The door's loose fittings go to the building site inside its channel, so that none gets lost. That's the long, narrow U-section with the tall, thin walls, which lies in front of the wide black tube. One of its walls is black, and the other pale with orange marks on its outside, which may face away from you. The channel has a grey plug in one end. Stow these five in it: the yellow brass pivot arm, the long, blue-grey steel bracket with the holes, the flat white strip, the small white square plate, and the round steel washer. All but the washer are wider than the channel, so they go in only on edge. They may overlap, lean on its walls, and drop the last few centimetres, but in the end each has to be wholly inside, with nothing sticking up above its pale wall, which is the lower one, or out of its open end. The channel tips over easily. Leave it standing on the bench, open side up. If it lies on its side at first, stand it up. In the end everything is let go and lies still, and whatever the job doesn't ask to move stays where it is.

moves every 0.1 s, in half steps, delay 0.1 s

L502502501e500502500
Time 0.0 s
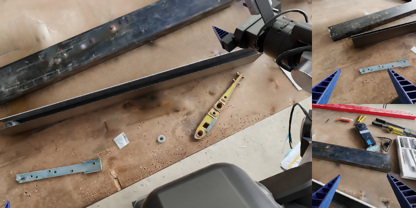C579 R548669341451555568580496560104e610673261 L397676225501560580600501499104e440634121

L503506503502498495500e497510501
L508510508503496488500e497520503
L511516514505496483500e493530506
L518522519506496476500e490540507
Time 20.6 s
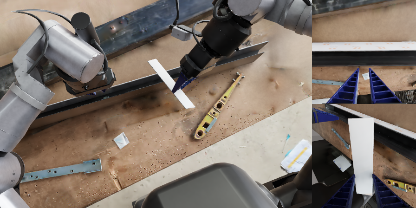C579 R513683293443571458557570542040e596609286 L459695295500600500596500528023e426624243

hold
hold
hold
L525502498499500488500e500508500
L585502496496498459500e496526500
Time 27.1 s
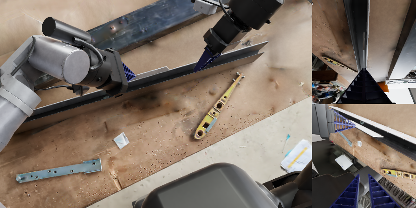C579 R525668302443571458557571541021e599607284 L485690305542590512473500596002e424615239

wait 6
L501512498499500506498
L502524496497500512498
L505528494496502514498
L502528496496502514498
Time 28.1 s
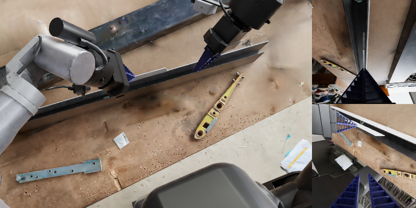C579 R525668302443571458557571541021e599607284 L484694305536593511472500596002e427614240

L501530498496500514498
L501528498496500514498
L500528500496502514498
L500528500496502514498
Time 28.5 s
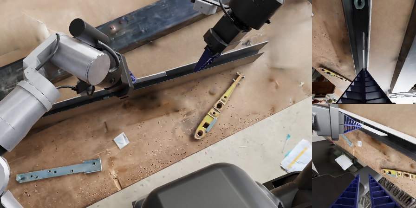C579 R525668302443571458557571541021e599607284 L484699304526596508473500596002e432614244

L500528500496500514498
L500528500496500514498
L501528498495502515498
L501528498496502514498
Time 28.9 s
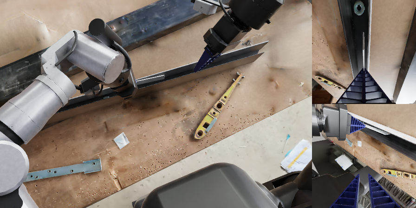C579 R525668302443571458557571541021e599607284 L484705304516599504473500596002e437615247

L502516501499500508514
L499504502499500502507
Le496512500
Le493512501
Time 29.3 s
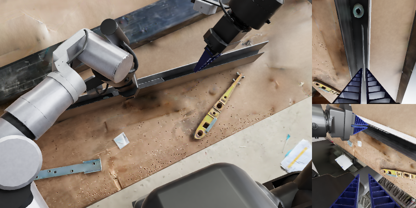C579 R525668302443571458557571541021e599607284 L484707305513599504474500596008e440615248

L503454497
L501406498
L502380505502500501540
L503382503502500501540
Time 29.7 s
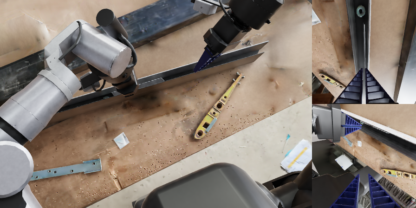C579 R525668302443571458557571541021e599607284 L484692304513599503473501596021e439611246

L502430505503500499533
L500480504503500499514e496502500
L499502497499500502505
hold
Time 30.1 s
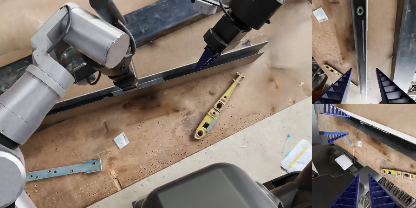C579 R525668302443571458557571541021e599607284 L484683304513599504473500596054e440607245

hold
hold
hold
hold
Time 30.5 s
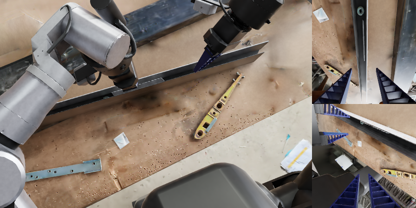C579 R525668302443571458557571541021e599607284 L484683304513599504473500596054e440607245

hold
hold
L497512492497506501500e496508500
L490538467494520504500e484524502
L483570435489538506500e469544501
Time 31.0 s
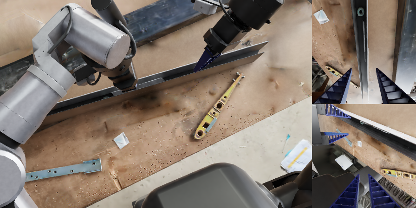C579 R525668302443571458557571541021e599607284 L483686302511599501479501598054e438611245

L477592409485554509500e457562498
L475602395486566507500e450576493
L478598387489574504500e446586485
L478588392495576502500e444590473
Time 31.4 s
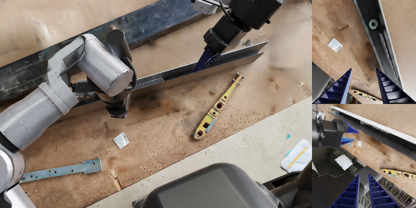C579 R525668302443571458557571541021e599607284 L477706282502599490526509596054e429624243

L485572401501576498500e447590466
L487556416507570494500e451584458
L493542431510562493500e459574455
L495530447511548496500e469562458
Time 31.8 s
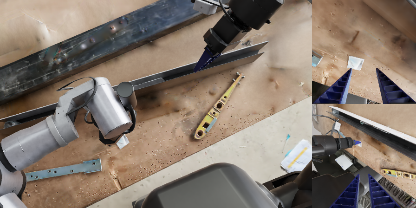C579 R525668302443571458557571541021e599607284 L474719265499600495571505570054e420641237

L498518464511534496500e478546466
L498508479506520496500e486526478
L500502491503508499500e495508491
hold
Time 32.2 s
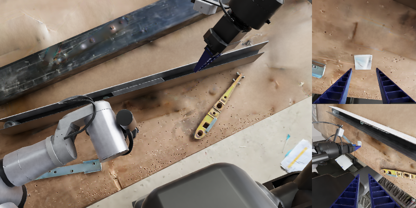C579 R525668302443571458557571541021e599607284 L474722260500600500582500557054e416648231

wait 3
L498502499
L498504499
L499506497
L502506496
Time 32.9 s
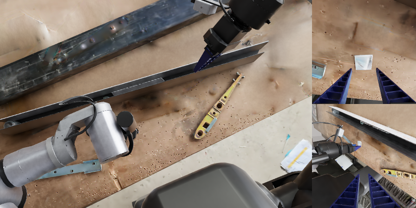C579 R525668302443571458557571541021e599607284 L473722260500600500582500557054e416648231

L502506496e498488504
L501506498e500486504
L498506499
L500506500
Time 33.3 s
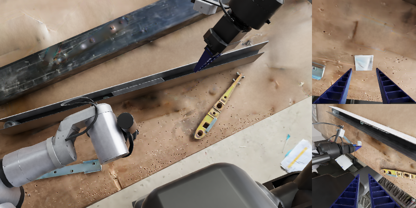C579 R525668302443571458557571541021e599607284 L474723260500600500582500557054e416647231

L502506501
L502508501
L503508499
L501508498
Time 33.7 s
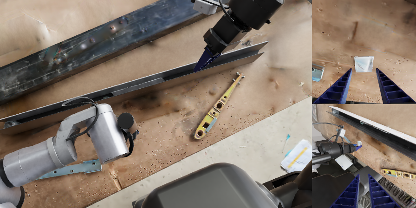C579 R525668302443571458557571541021e599607284 L473724260500600500582500557054e416647231

L503508499
L500500500
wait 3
L500500500500500500460
L500500500500500500460
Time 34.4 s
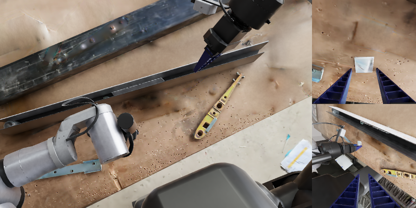C579 R525668302443571458557571541021e599607284 L473725260500600500582500557040e416647231

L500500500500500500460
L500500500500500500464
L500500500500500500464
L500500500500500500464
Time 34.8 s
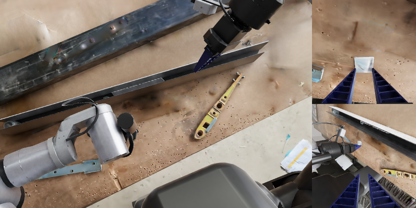C579 R525668302443571458557571541021e599607284 L473725260500600500582500557036e415645232

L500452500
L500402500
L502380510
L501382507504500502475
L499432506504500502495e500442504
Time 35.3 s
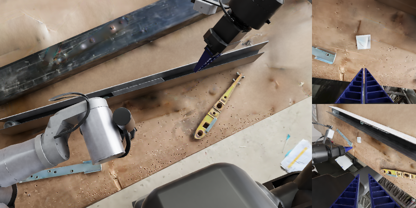C579 R525668302443571458557571541021e599607284 L473703259500600499582501557000e415637233

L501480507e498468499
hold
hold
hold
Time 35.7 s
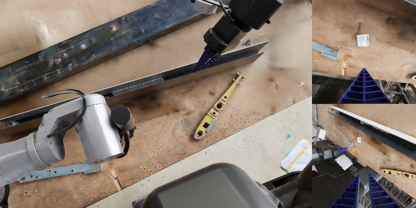C579 R525668302443571458557571541021e599607284 L473700260499600501582500557000e414632233

hold
L500500500500454500540
L500500500501408498540
L498500499501398498540
L499500497500400500524e491480490
L498500499500398500511e494478493
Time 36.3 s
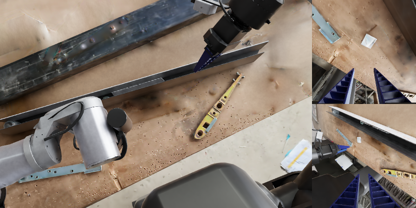C579 R525668302443571458557571541021e599607284 L474700260500600500520500598052e413630231

L497500501502398501500
L498500499502446501500
L498500499500492500500
hold
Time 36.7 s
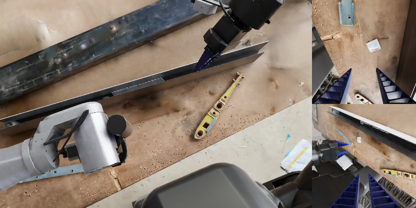C579 R525668302443571458557571541021e599607284 L473700260500600501477499597054e413628231

hold
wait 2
L499512506500492500500e500504500
L497542521499472497500e503518503
L492576534499454497500e506532507
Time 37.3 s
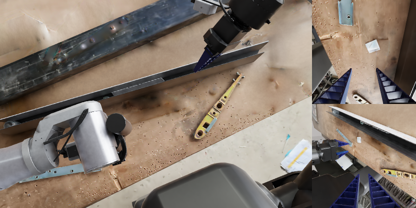C579 R525668302443571458557571541021e599607284 L473704262501600501467499594054e413630231

L484596537497446501500e508538508
L479592528497452501500e508536508
L483564514497470501500e504524502
L492528503497488501500e504512502
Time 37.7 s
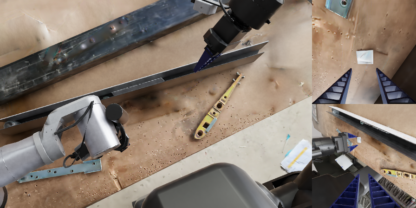C579 R525668302443571458557571541021e599607284 L469721268500600500438500578054e414636232

L502506501
hold
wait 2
L502502501
L500506500
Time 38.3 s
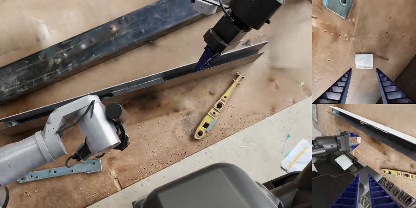C579 R525668302443571458557571541021e599607284 L470722269500600500437500578054e414637232

L500506500
L500508500
L502506501
L501506498
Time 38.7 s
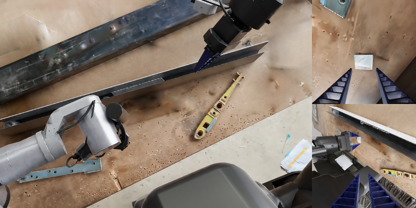C579 R525668302443571458557571541021e599607284 L470723269500600500437500578054e414637232

L500506500
L501508498
L501508498
L501508498
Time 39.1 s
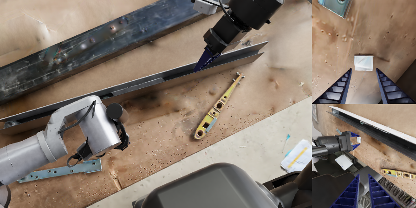C579 R525668302443571458557571541021e599607284 L470724269500600500437500578054e414638232

L500508500
L500508500
L500508500
L500500500
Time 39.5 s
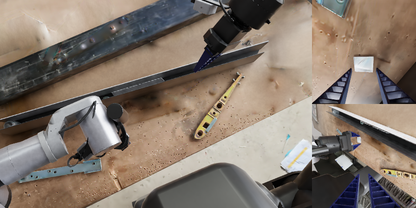C579 R525668302443571458557571541021e599607284 L470725269500600500437500578054e414638232

hold
L500498500
hold
L500500500500500500460
L500500500500500500460
L500500500500500500460
L500500500500500500462
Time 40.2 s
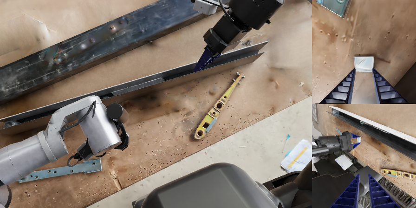C579 R525668302443571458557571541021e599607284 L470725269500600500437500578038e414638232

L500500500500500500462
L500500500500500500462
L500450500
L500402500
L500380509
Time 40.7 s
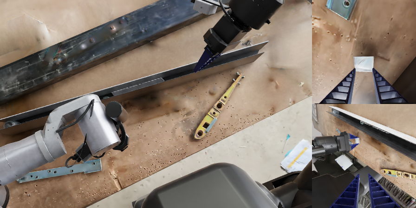C579 R525668302443571458557571541021e599607284 L470715268500600498437501578038e414634232

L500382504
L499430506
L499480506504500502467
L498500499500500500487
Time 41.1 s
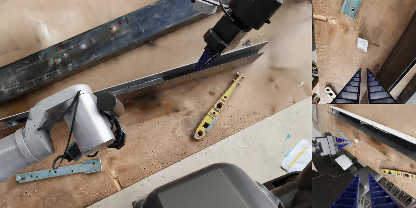C579 R525668302443571458557571541021e599607284 L470700269500600500437500577000e413625231

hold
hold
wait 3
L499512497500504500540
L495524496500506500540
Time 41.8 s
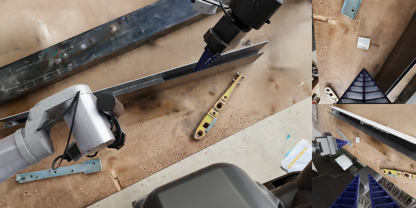C579 R525668302443571458557571541021e599607284 L470701269500600500438500578011e413626231

L492530492499506502540
L492528492500506500524
L495528491500508500511
L493530490499508502500
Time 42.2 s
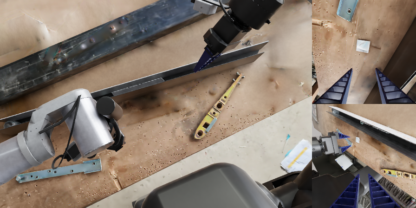C579 R525668302443571458557571541021e599607284 L468706268500600500442500581054e412628230

L495528491498508499500
L497524492498506499500
L494522495499504502500
L496520494500504500500
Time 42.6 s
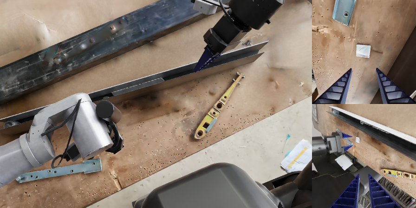C579 R525668302443571458557571541021e599607284 L467711267500600500445500584054e411631229

L499520493500506500500
L496518494
L498516495500504500500
L498514495
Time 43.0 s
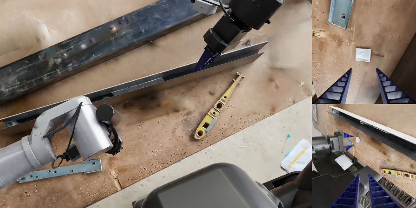C579 R525668302443571458557571541021e599607284 L467715266500600500448500585054e411632228

L495514496500504500500
L497512497
L498512495499502502500
L497510497
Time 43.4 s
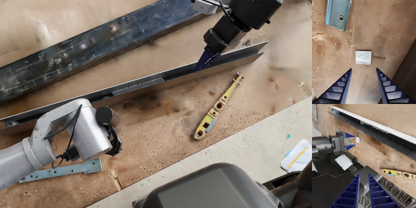C579 R525668302443571458557571541021e599607284 L466717266500600500449500586054e410634228

L500510496498504499500
L501508498
L499508497
L499508497
